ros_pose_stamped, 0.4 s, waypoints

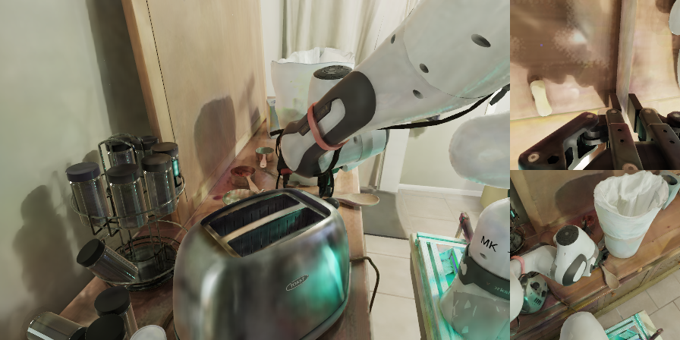R 328 -187 17, 3 -35 -94, 10 -93 35, 13. Camera 272 532 426, 28 -86 -43, -95 -30 -2
pose: {position: {x: 0.3275, y: -0.1866, z: 0.0166}, orientation: {x: 0.982, y: 0.053, z: 0.005, w: 0.180}}
gripper: {position: 0.0130}

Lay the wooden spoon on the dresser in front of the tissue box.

pose: {position: {x: 0.3226, y: -0.1890, z: 0.0233}, orientation: {x: 0.980, y: 0.057, z: 0.012, w: 0.188}}
gripper: {position: 0.0000}
